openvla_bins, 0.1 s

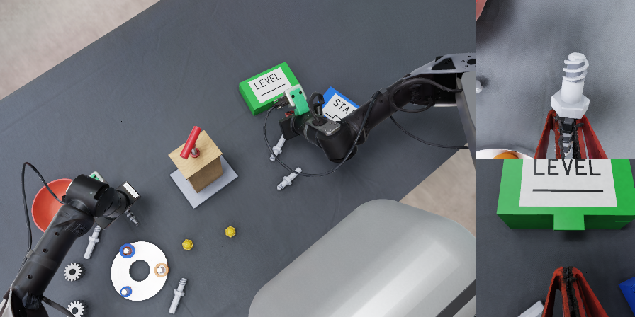R 132 -109 916, -29 -35 89, 89 -44 12, 0. L -277 124 877, -5 23 97, 72 -67 19, 13. Camera 919, 0 -28 -96

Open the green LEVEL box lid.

127 127 130 128 128 127 0 128 128 128 128 128 128 0
